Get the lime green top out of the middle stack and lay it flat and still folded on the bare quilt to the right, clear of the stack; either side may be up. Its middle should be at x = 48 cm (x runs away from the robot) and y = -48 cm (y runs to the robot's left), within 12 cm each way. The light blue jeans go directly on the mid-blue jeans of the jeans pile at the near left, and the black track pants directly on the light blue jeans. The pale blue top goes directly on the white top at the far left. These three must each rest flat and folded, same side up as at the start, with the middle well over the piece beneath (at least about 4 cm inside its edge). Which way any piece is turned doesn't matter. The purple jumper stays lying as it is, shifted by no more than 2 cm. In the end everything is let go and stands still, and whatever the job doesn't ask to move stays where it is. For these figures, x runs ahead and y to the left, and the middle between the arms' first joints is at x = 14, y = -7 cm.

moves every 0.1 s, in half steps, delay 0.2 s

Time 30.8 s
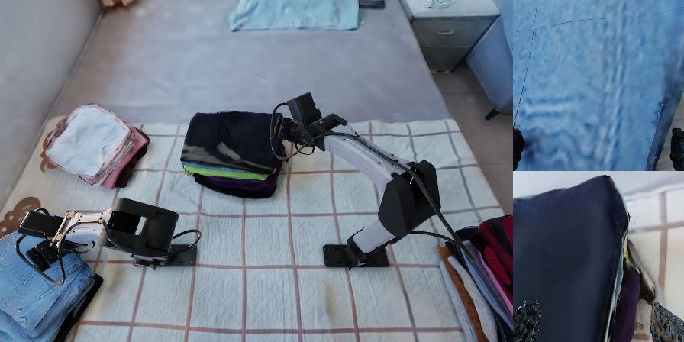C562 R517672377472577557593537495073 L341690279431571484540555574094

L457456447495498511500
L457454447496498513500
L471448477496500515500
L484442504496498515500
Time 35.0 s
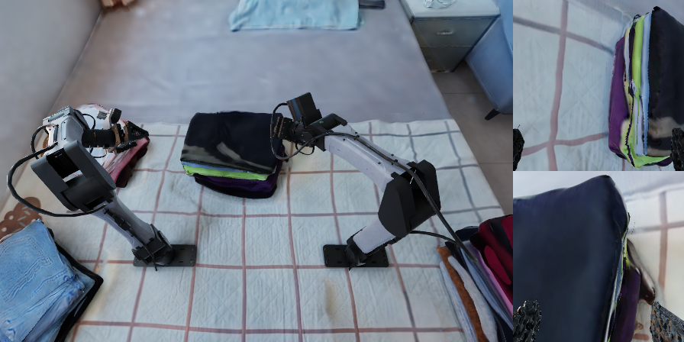C562 R517672377472577557593537495073 L398675378567560544569428494094

L604472527480510424500
L579478518480506436500
L554482509481502448500
L532488502485500460500
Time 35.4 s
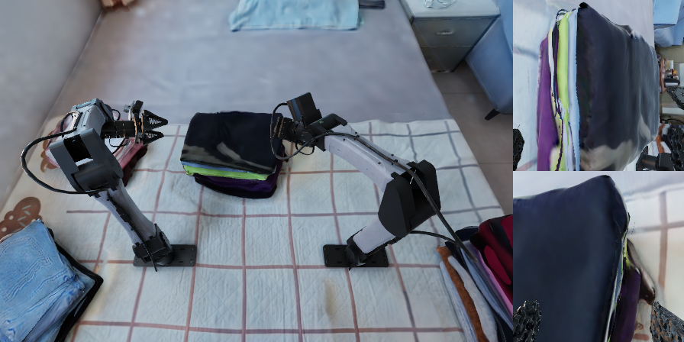C562 R517672377472577557593537495073 L413673384584542535547412492094

L520494498486498468500
L514500496487498473500
L514502496487498475500
L512504497487498477500
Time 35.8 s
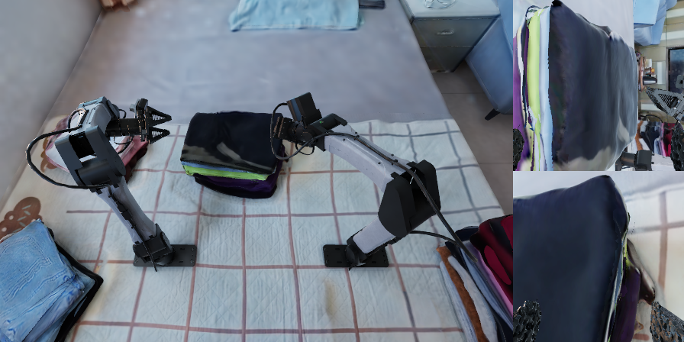C562 R517672377472577557593537495073 L417670385588535533539408493094

L512504497487498477500
L512504497489498479500
L510500497492498485500
L507498495497500490500
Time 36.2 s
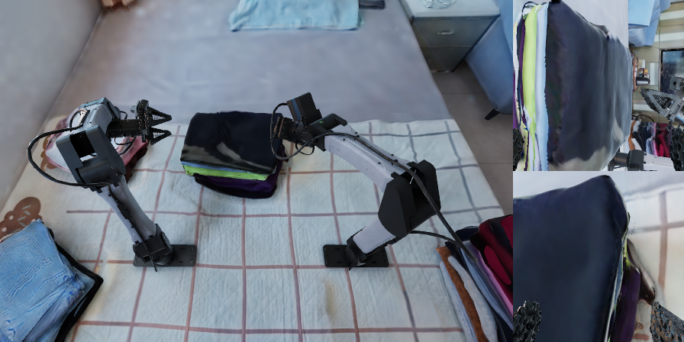C562 R517672377472577557593537495073 L418671385589531533534406496094

L505500495
L503504496
L502506498
L500506498
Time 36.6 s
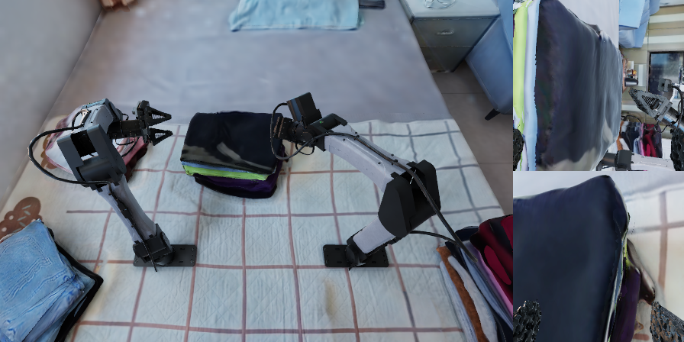C562 R517672377472577557593537495073 L419670385591527533528404499094

L500506498
L500506498
L500504498
L500504498
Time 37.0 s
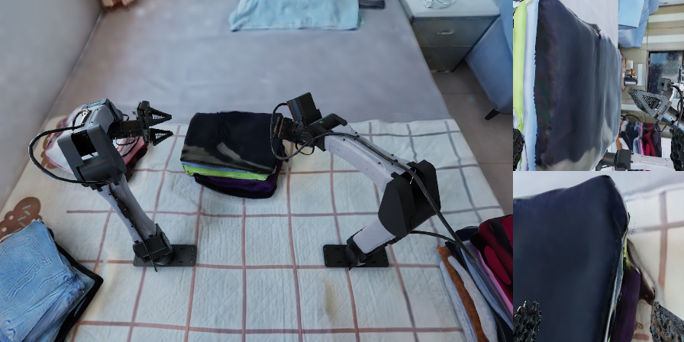C562 R517672377472577557593537495073 L419670385591526533528404498094

hold
hold
hold
hold
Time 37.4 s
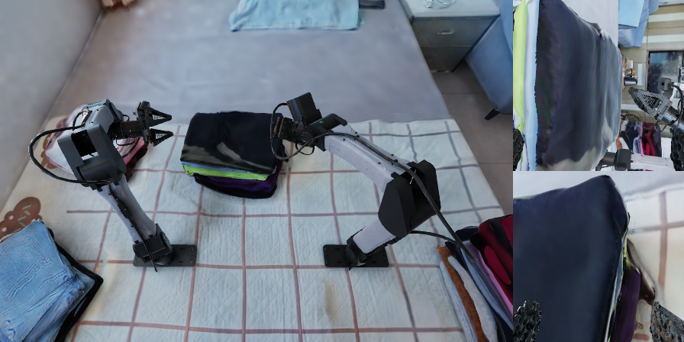C562 R517672377472577557593537495073 L419670384591526532528404499094

R497516494500504500500 L502526498
R496530486500508500500 L505548495500498502500
R499540490502508500500 L508564497
R494534497504506501500 L508564503507496505500
R489520509509504505500 L513540510511496507500
R486516514511502507500 L518524514513496506500
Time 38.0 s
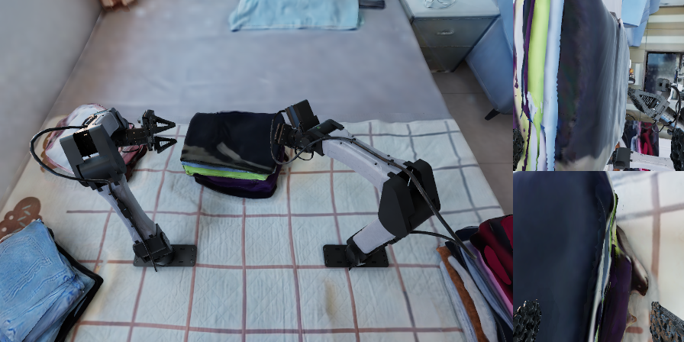C562 R518679374475580555593535491073 L421679381591526531526404504094

R471510514511502505500 L510498519515498508500
R457504513508502503500 L501478520517498508500
R445500515506502503500 L493464521519498508500
R442502519 L492464517517498508500
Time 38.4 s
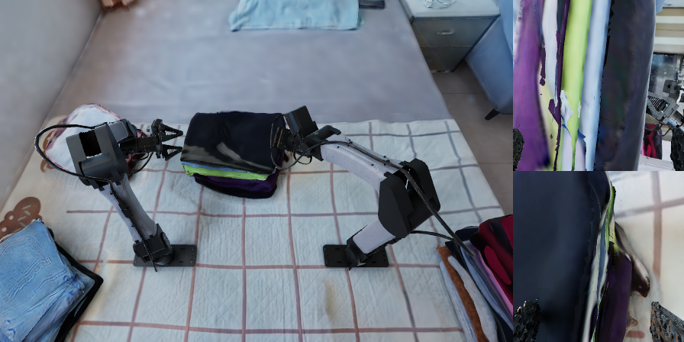C562 R517681374474578557593537491073 L425688380591526531526404507094

R443496525506504501500 L492464515517498508500
R440494524506502501500 L492464515517498508500
R442494521504502501500 L494466513515498506500
R444494521 L495478509509498505500
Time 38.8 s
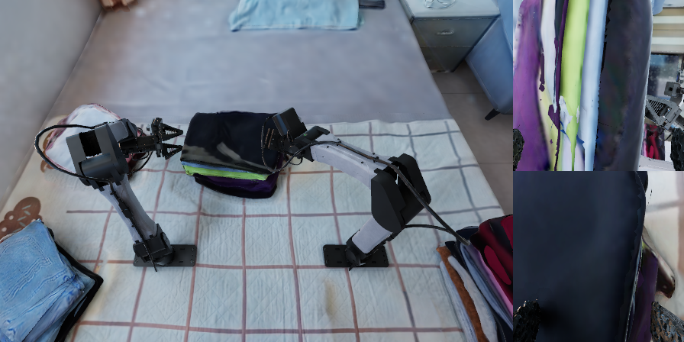C562 R509682374474578557593537492073 L424687381591527532527404504094

R436494520 L495492507
R425496515505500505500 L497500504
R419496512503498508500
R416498508501496510500
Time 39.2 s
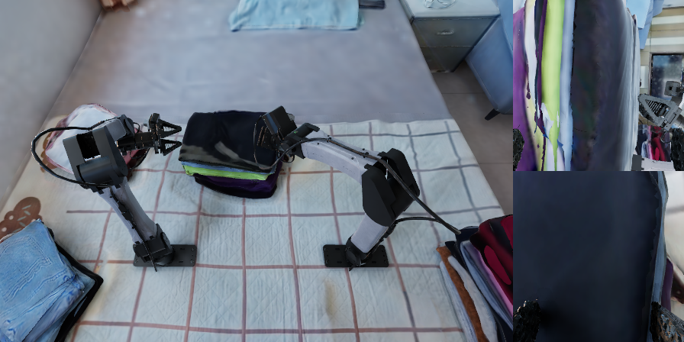C562 R505682377478578558594534490073 L424683382590527534529404500094

R416498508501496510500
R422498506501494510500
R428500503501494510500
R440500502499494510500
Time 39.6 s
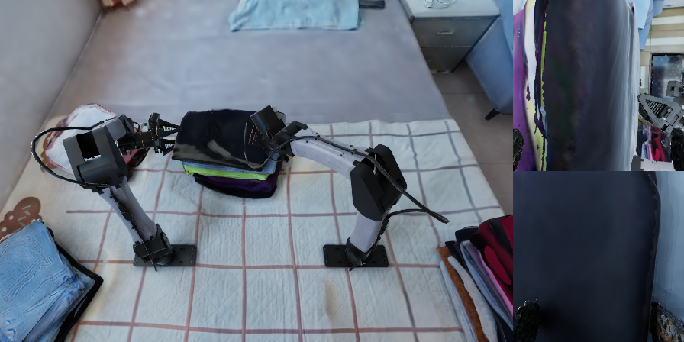C562 R498682378479578560594533489073 L424683383590527534529404499094

R444500501499494508500
R442500501499494508500
R438500502501494510500
R438500502501494510500
